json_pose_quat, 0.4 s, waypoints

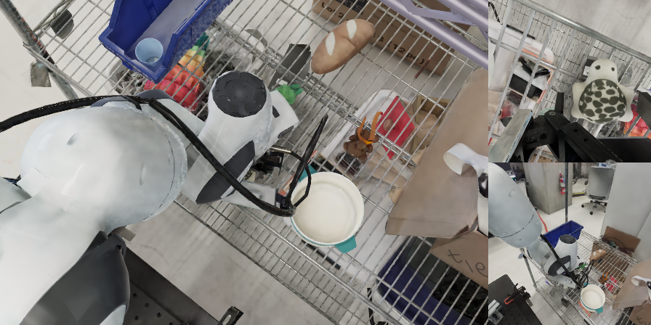R 575 38 7, 0 -1 -100, -47 89 0, 74. Camera 352 -157 1075, 21 18 -96, 65 -76 0
{"arm": {"position": [0.575, 0.038, 0.007], "rotation": [0.003, 0.240, -0.971, 0.003], "gripper": 0.074}}

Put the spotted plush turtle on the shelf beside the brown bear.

{"arm": {"position": [0.576, 0.040, 0.004], "rotation": [0.002, 0.230, -0.973, -0.002]}}
